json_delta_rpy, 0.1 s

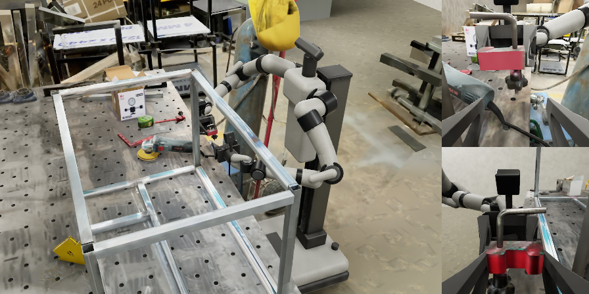R 405 -71 173, -12 99 5, 99 12 -3, 47. L 384 -18 139, 12 -99 4, -99 -12 3, 60. Camera 933 1493 1217, -28 -77 -56, -94 34 0

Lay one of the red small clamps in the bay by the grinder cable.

{"right": {"position": {"x": -0.1, "y": 0.5, "z": -0.8}, "rotation": {"roll": 0.1, "pitch": 0.0, "yaw": 0.2}, "grip": 0.06}, "left": {"position": {"x": 0.7, "y": -12.1, "z": -0.2}, "rotation": {"roll": -0.8, "pitch": 0.2, "yaw": -0.1}}}
